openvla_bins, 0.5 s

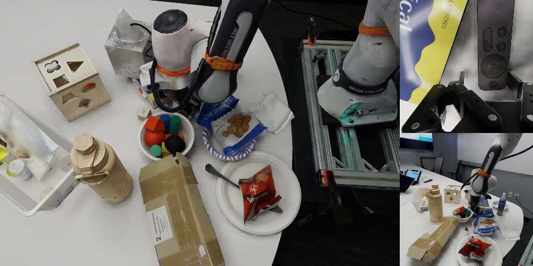R -62 -64 886, -1 46 89, 83 50 -25, 66. Camera 776, 1 -46 -89

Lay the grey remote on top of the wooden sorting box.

128 128 128 128 128 128 189
